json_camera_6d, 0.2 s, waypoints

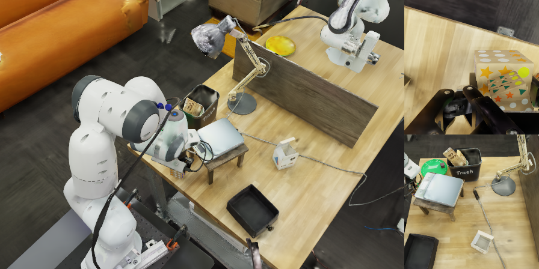R -100 139 1427, -1 61 79, -90 -36 26, 56. Camera 1295, 0 -60 -80
{"arm": {"position": [-0.100, 0.139, 1.427], "rotation": [-0.440, 0.709, -0.551, -0.898, -0.356, 0.259], "gripper": 0.056}}

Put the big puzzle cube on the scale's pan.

{"arm": {"position": [-0.101, 0.087, 1.341], "rotation": [-0.426, 0.722, -0.545, -0.905, -0.341, 0.256], "gripper": 0.016}}
